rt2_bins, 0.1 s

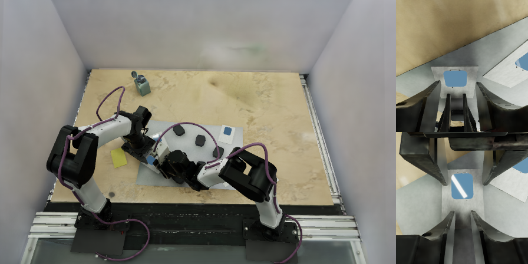R 227 131 23, 43 77 -46, 87 -49 0, 25. L 259 180 27, 1 -1 -100, 87 -49 2, 48. Camera -156 -34 966, 50 1 -86, 6 -100 2

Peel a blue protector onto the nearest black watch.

0 128 128 128 127 128 128 184 128 128 128 128 128 128 116
